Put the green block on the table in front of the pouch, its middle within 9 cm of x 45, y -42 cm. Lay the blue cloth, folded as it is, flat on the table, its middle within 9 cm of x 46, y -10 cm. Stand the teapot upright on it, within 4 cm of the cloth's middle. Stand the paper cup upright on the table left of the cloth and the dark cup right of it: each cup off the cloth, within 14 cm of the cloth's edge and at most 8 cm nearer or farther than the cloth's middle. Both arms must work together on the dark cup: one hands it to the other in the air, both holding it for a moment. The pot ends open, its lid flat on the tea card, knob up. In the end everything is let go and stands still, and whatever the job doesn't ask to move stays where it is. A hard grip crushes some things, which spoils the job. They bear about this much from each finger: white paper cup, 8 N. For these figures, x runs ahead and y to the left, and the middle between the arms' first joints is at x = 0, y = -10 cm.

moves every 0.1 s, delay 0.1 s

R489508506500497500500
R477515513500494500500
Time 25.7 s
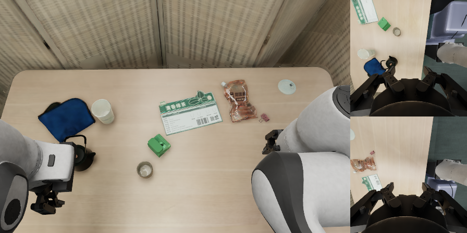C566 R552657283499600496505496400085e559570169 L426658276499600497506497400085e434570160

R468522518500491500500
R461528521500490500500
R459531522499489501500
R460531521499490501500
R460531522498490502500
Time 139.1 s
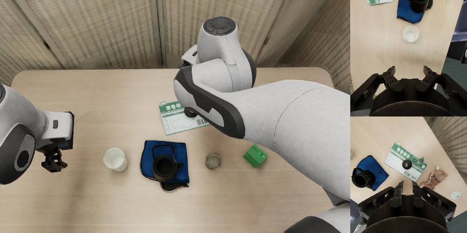C566 R520687349502600501566498575025e550575245 L412682303500600500512500401085e413565197

R495506497
R496504500500501503500
R498502502
R499501504
R499501504
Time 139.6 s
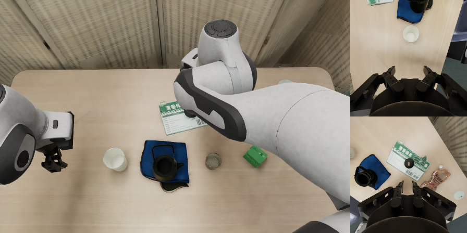C566 R519688347501600499567500574025e550574244 L412682303500600500512500401085e413565197

R499501504
R498502502
R498502502
R499502501
hold
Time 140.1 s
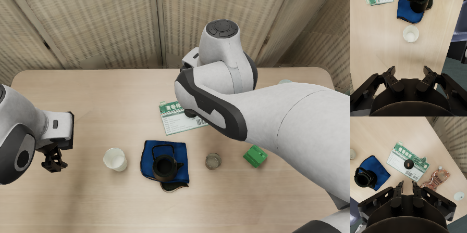C566 R519688348500600500567500574025e550574244 L412682303500600500512500401085e413565197

hold
hold
hold
hold
hold
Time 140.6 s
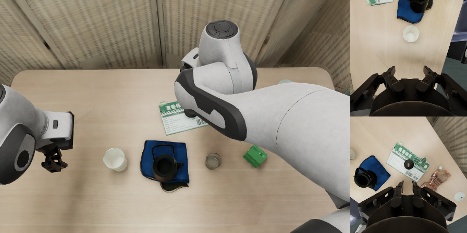C566 R519688348500600500567500574025e550575245 L412682303500600500512500401085e413565197

hold
hold
hold
hold
hold
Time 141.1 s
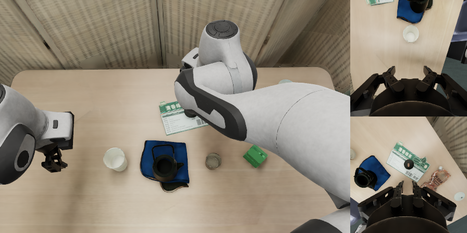C566 R519688348500600500567500574025e550575245 L412682303500600500512500401085e413565197

hold
hold
hold
hold
hold
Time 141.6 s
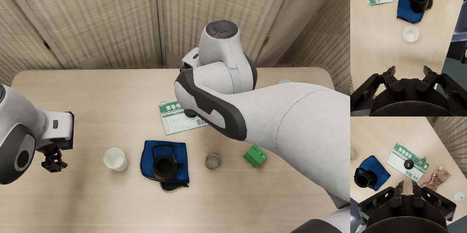C566 R519688348500600500567500574025e550575245 L412682303500600500512500401085e413565197

done
